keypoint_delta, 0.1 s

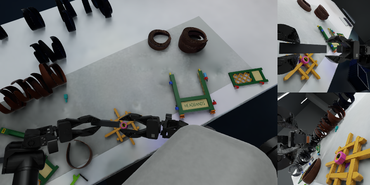R -74 721 144, -97 21 12, 1 56 -83, 44. L -182 740 153, 87 41 29, 3 54 -84, 26. Camera 872, 0 93 38, 100 0 0

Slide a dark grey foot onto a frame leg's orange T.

R493501501500500499501500499 L500500500499486522501514478
